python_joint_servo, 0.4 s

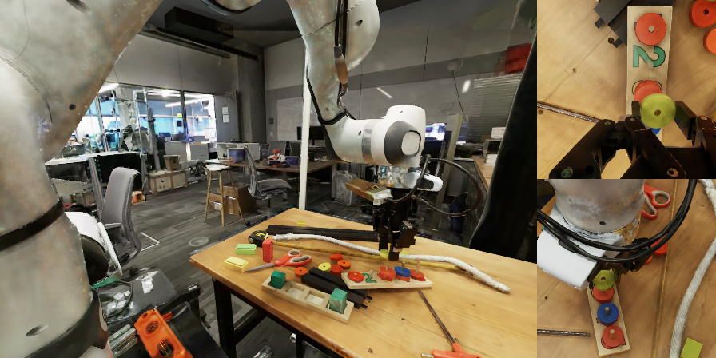R joints -12 38 5 -103 -5 137 30, 625 -85 91, -8 1 -100, 56 83 -4, 36. Camera 62 -303 398, 63 75 -21, 76 -65 -3
arm.servo_j([-0.212, 0.667, 0.084, -1.804, -0.083, 2.395, 0.515])
arm.gripper.move(0.036)

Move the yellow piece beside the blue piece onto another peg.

arm.servo_j([-0.193, 0.622, 0.081, -1.945, -0.086, 2.517, 0.551])
arm.gripper.move(0.000)
